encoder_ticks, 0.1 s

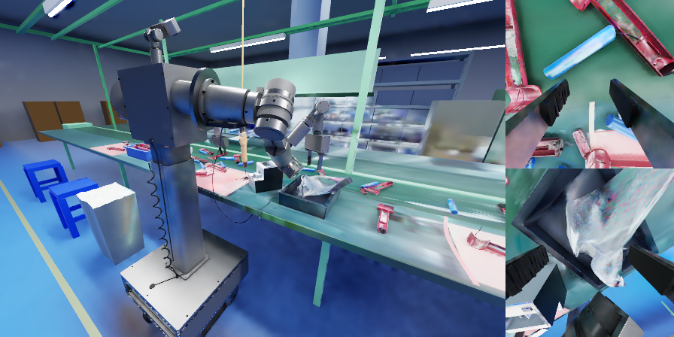R joints 144 -82 -55 -109 -65 143 -25, 419 -542 184, -7 -3 -100, -68 -73 7, 96. L joints 23 60 -13 -77 -53 85 -56, 638 310 71, 28 -2 -96, -12 -99 -1, 50. Camera -570 -795 518, 78 52 -34, 55 -84 0
3685,1111,1424,811,1309,3670,1759,96,2308,2735,1897,1170,1441,3013,1407,50

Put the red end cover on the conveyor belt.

3685,1111,1424,811,1309,3670,1759,96,2322,2776,1958,1042,1451,3052,1272,50
